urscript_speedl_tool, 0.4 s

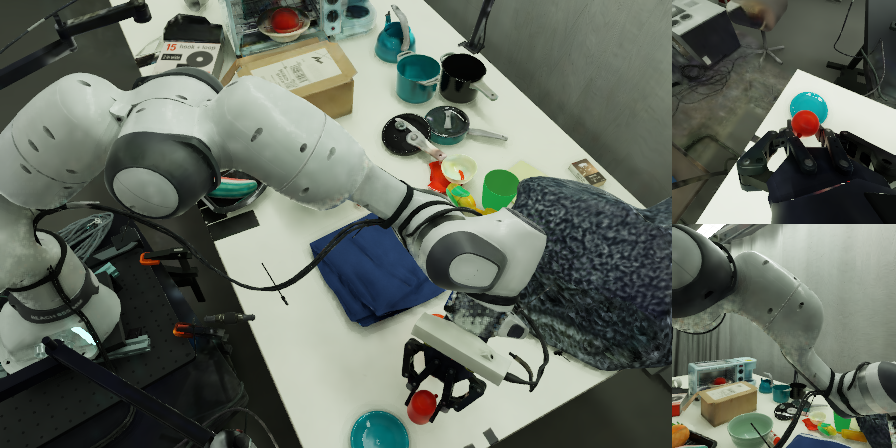R 141 846 247, -37 77 -52, -82 0 57, 41. Camera 929, 0 81 58, 100 0 0

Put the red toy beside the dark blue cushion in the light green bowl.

speedl(in_tool([-0.004, 0.024, -0.022, 0.00, -0.06, -0.03]), a=5)
rq_move(252)
